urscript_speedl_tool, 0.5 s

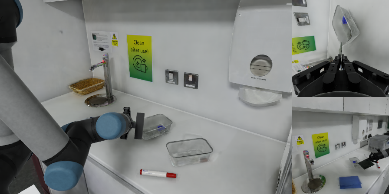R -88 435 708, 7 50 86, -12 86 -49, 4. Camera 573, -1 41 91, 100 3 0

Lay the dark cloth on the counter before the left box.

speedl(in_tool([0.005, 0.012, 0.009, 0.00, 0.00, 0.00]), a=5)
rq_move(255)
